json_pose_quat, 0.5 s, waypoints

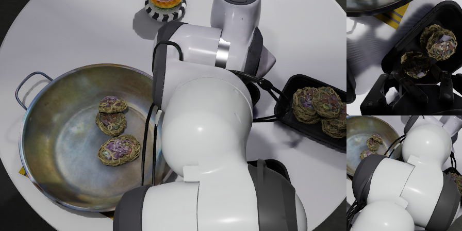R 599 -433 51, -1 0 -100, 87 -50 -1, 70. Camera 141 -13 1105, 40 -25 -88, -53 -85 0
{"arm": {"position": [0.599, -0.433, 0.051], "rotation": [0.001, -0.865, -0.502, 0.005], "gripper": 0.070}}

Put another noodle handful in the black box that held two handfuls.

{"arm": {"position": [0.599, -0.428, 0.103], "rotation": [0.001, -0.863, -0.505, 0.004], "gripper": 0.069}}
